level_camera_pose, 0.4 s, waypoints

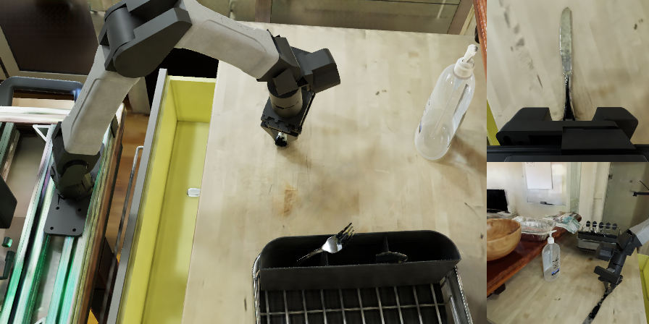R 76 987 695, 13 94 31, 92 1 -40, 23. Camera 1001, 0 84 54, 100 0 0
R519747424513594531592501460023

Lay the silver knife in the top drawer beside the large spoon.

R516739423512594531592501461000
